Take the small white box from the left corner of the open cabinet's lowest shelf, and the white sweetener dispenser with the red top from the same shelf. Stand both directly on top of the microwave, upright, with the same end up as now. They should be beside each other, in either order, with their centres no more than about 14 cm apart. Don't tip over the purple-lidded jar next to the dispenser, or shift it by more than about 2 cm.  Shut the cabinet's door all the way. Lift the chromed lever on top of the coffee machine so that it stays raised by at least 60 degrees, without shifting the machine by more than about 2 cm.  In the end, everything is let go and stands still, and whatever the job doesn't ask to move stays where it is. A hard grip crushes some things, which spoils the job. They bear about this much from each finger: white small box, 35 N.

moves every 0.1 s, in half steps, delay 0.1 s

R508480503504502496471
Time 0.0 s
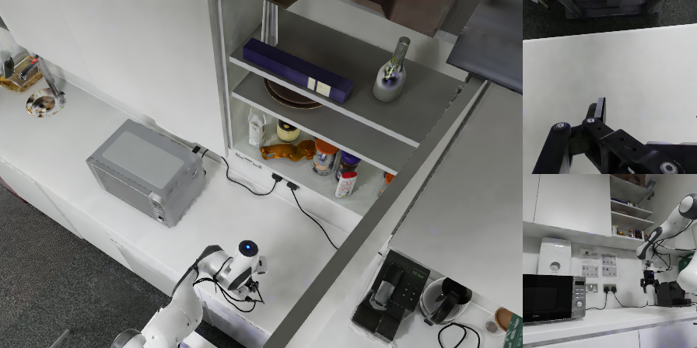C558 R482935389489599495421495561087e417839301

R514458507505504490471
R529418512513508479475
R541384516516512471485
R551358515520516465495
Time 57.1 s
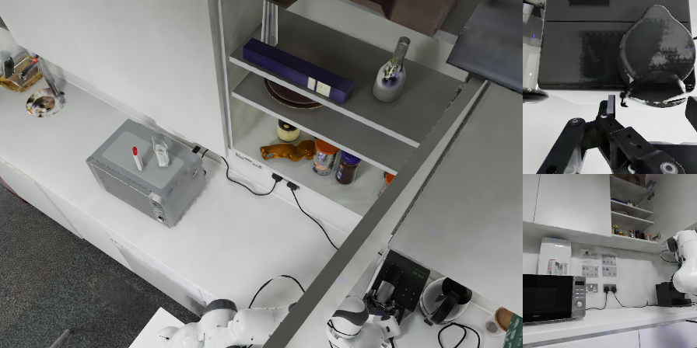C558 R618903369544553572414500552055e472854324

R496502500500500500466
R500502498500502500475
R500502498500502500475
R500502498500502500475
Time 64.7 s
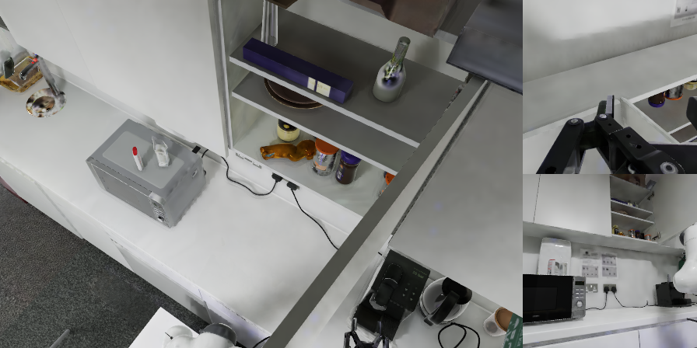C558 R583842333509470595400493507072e465849304

R440422436553488487500
R453436447545492489500
R463448454538494492500
R478468471528498496500
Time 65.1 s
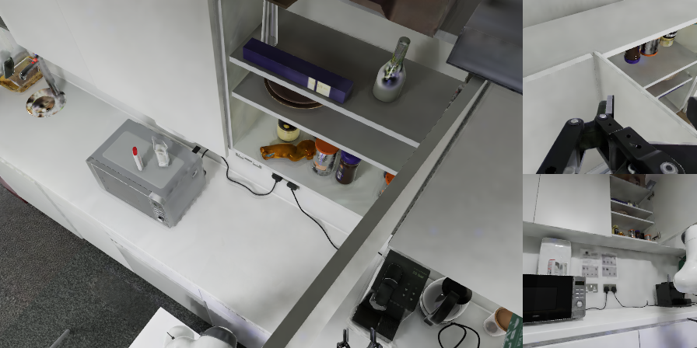C558 R575831324499450587400499499072e465849302

R489480483520500499500
R495488488514502499500
R497490490512504499500
R499490490512504499500
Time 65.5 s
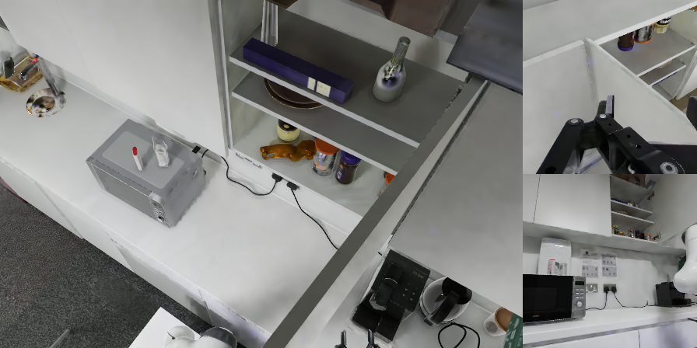C558 R574830324498448586400500497072e465849302

R499490490512504499500
R498494492510504499500
R498496496506502500500
R496498498
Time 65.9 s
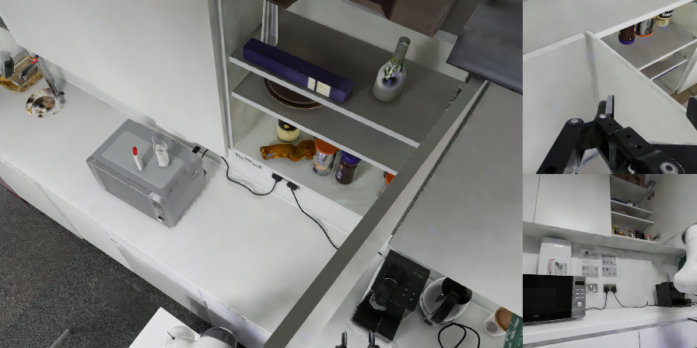C558 R574830322499444583400500498072e465849302

R496496500
R496496502
R496496502
hold
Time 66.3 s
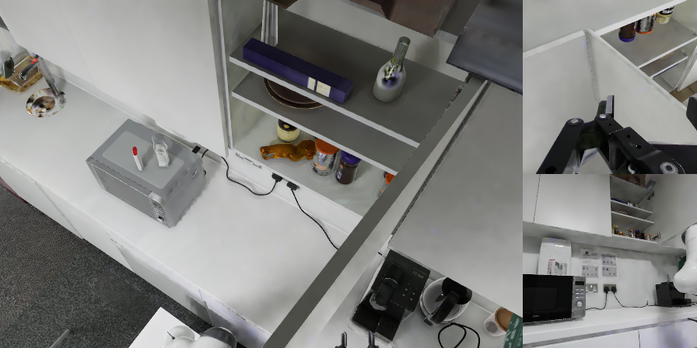C558 R573829322499444583400500498072e464849302

hold
hold
R502504502
R504504502
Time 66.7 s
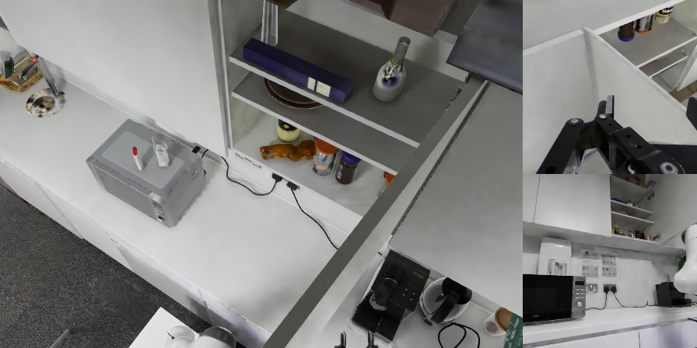C558 R573829322499443582400500499072e464849302

hold
hold
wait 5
R496478502502498502460
R488456503506496502460
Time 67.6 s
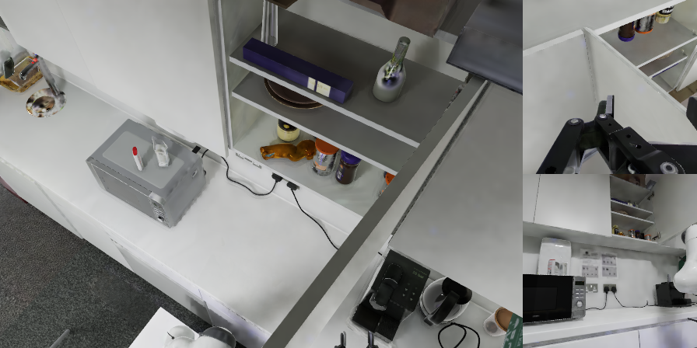C558 R573829322498443582400501499063e463849302

R474414502514492503460
R464378500520486505460
R456358501522484505460
R452350501524482507461
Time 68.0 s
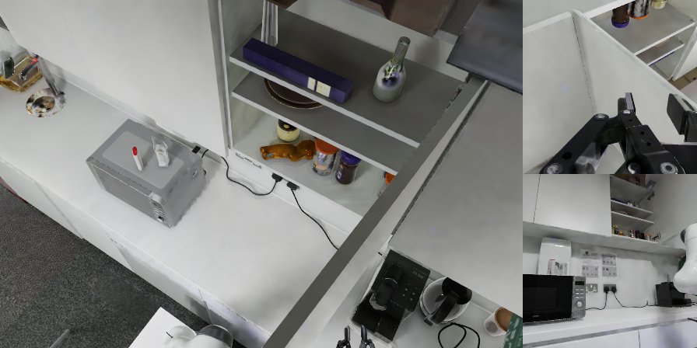C558 R569816323494437578400501494028e460847303

R452374507520484507471
R453398511516486505481
R459432513512490505491
R465456512510492505500
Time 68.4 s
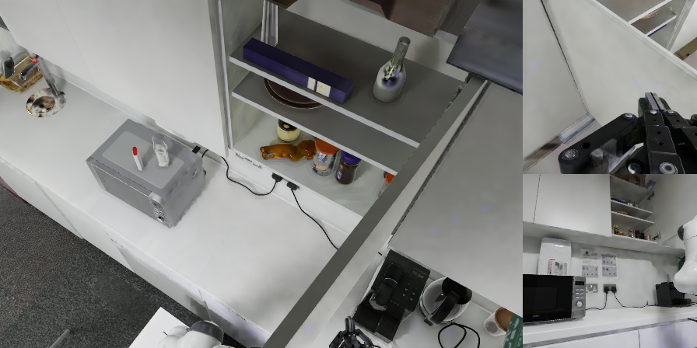C558 R561799325489432572401502488000e454844305

R467472514510494507500
R467480514508494507500
R463486516508496507500
R461488516506496506500
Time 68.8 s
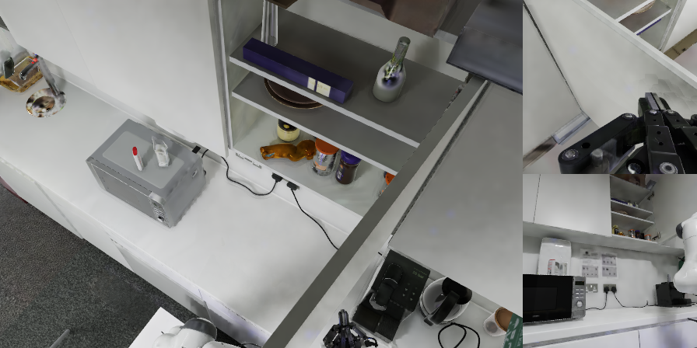C558 R557796328488430571401502486000e450842307

R449490523504496506500
R434490534502496504500
R417490551500494502500
R404492564498494500500
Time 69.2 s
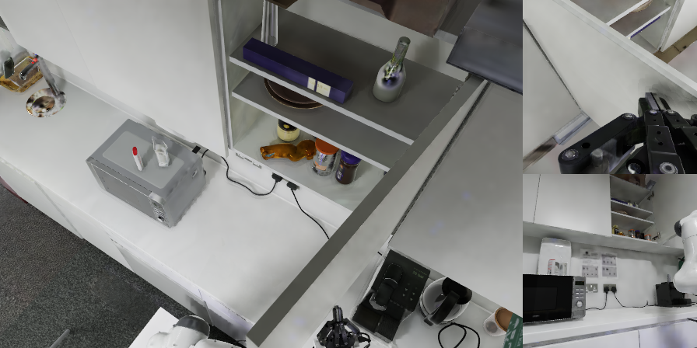C558 R551796332490429570401500485000e442840309

R396494573496494498500
R395494581494496498500
R397496584494496498500
R401498584494498498500
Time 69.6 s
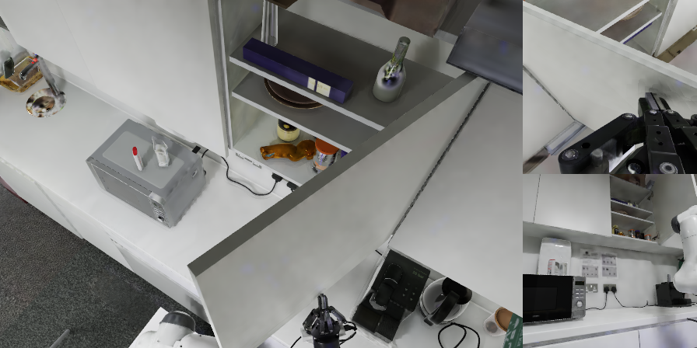C558 R540795342488430571401500483000e431839311

R409500588492500498500
R415502589492500498500
R421502589492502498500
R427502591492502497500
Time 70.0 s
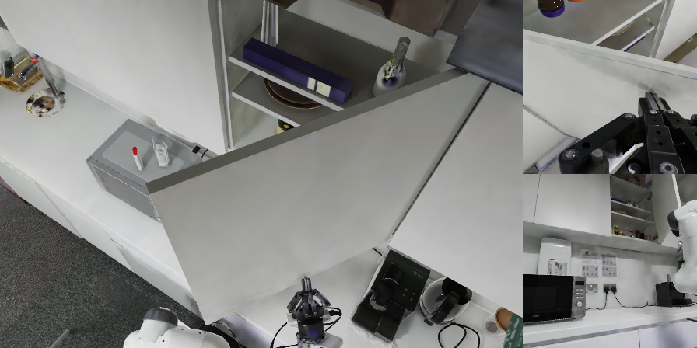C558 R530795355488433573401500484000e420838313

R434504592490504497500
R438504594490506497500
R444504598490508499500
R448504599488508499500
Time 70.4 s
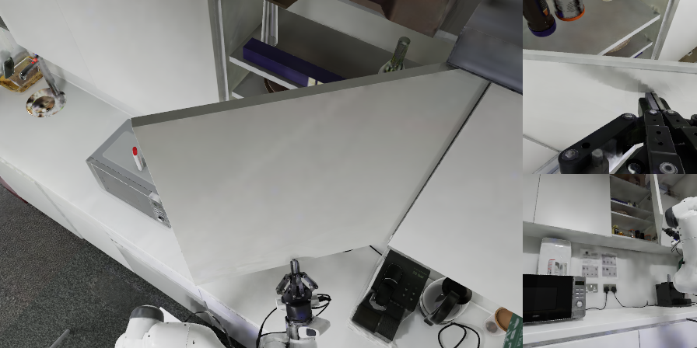C558 R524795368491436577401500488000e411839315

R452502599488508499500
R458502601488510497500
R466502600490512497500
R470502600490512497500
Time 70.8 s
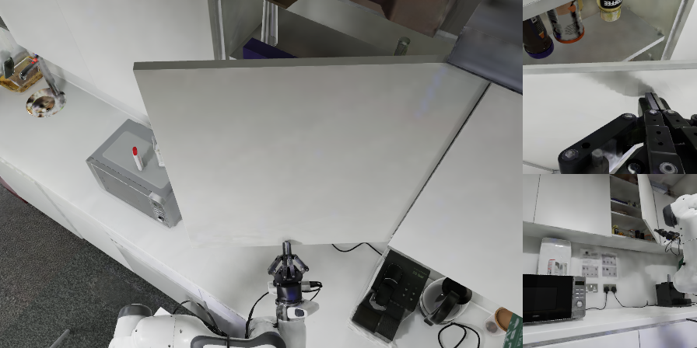C558 R520795383495441581400500494000e404841316

R478500600490514499500
R484498599490514499500
R490494597492514500500
R498488598492516500500
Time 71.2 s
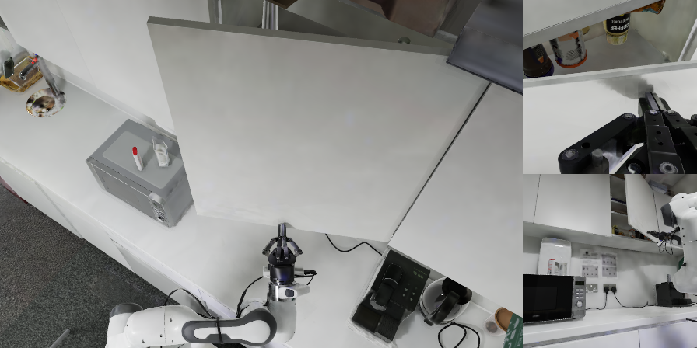C558 R518797396501447585400500502000e400842318

R504484598494518500500
R508482598494518500500
R512480593494518500500
R513480585494516500500
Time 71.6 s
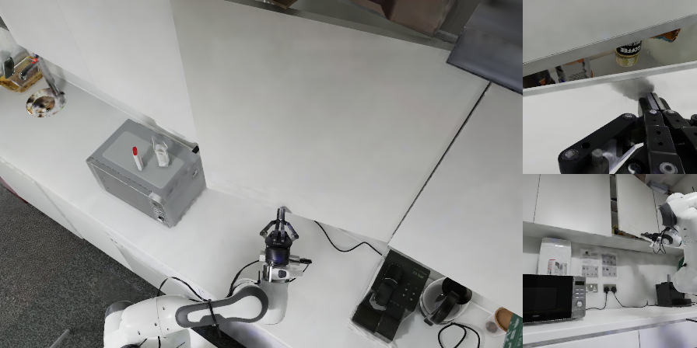C558 R519798413512453588401500514000e398843320

R512476561498512500500
R517476547500508500500
R524474539502508500500
R526474524504506502500
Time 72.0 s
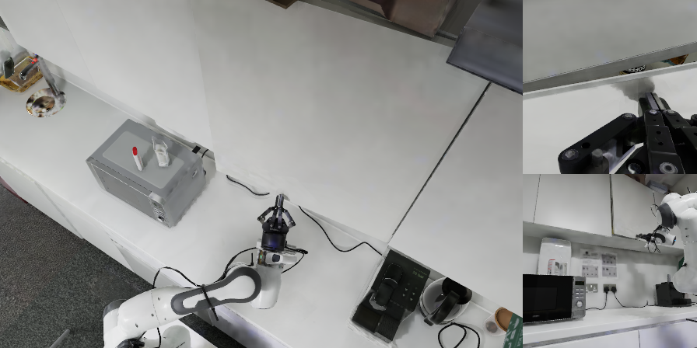C558 R518799420517457589402501519000e398843322

R528474526
R530474524504502502500
R527474522
R527474520
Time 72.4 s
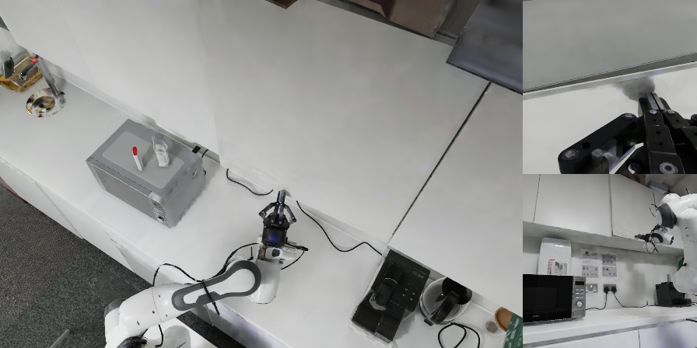C558 R520798424519458589402501521000e399843322

R525476518
R525476518
R525476518
R525476516
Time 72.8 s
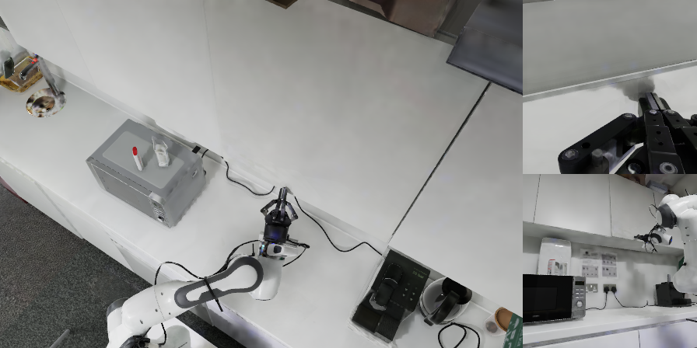C558 R521798426519458589402501521000e402842323

R525476516
R523476513
R519476509
R516476505
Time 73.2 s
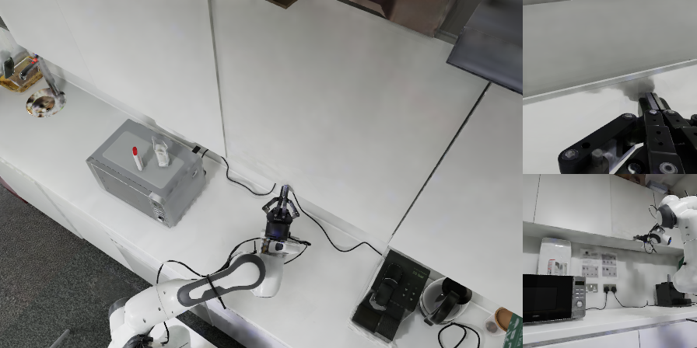C558 R522798427519458589402501521000e403842323

R516476505
R516476505
R516476505
R516476505
R516476505
R509482487506500502540
R502488470506500502540
R495498446506500502540
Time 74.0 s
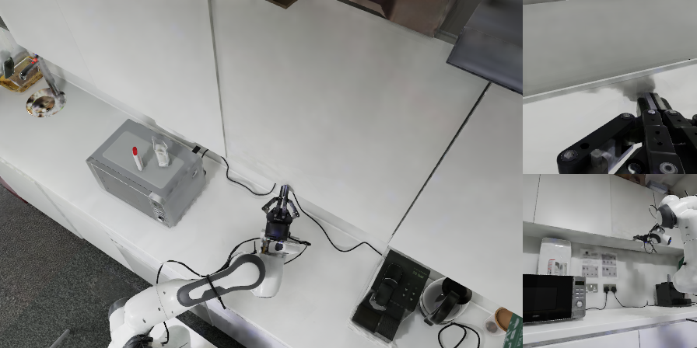C558 R521798427519458589402502521017e402842323

R500500500500500500540
R500500500500500500540
R495494510500498500540
R498492504500498500540
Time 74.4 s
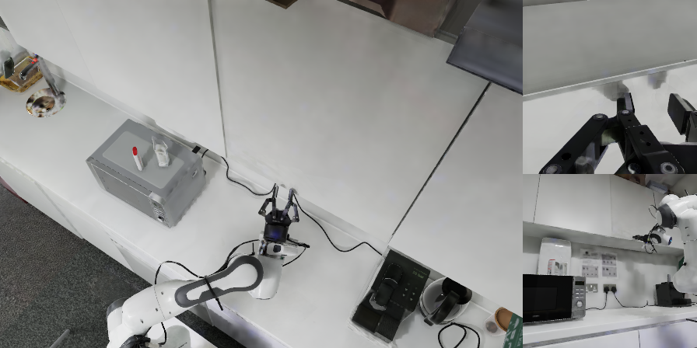C558 R521799427519459589402502522049e401842323

R504494502502498500538
R506494500502500502528
R506494500502500502519
R506492500502498502510
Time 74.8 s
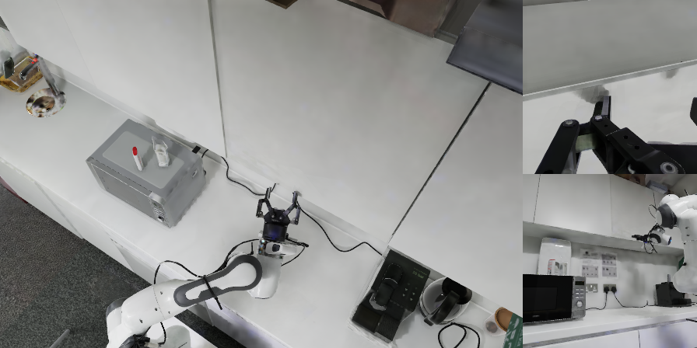C558 R520800427519459589403503522087e401842323

R506492500
R504492500
R504490500
R502490498
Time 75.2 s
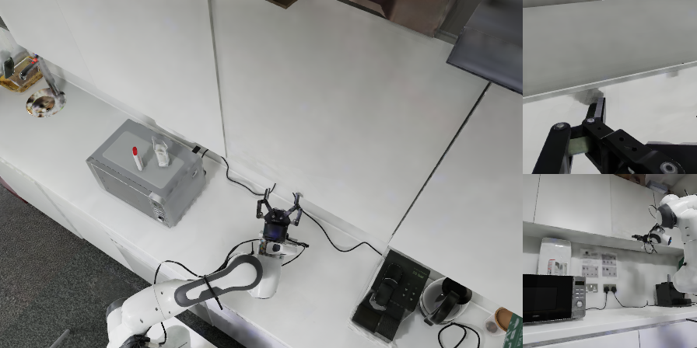C558 R521800427519459589402502522087e401842323

R502490498
R502494498
hold
hold
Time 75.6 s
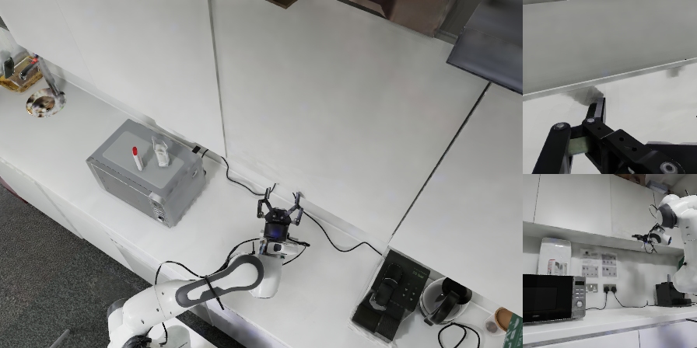C558 R521799427519458589402502522087e402842322

hold
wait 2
R489506477
R479512455
R470520436
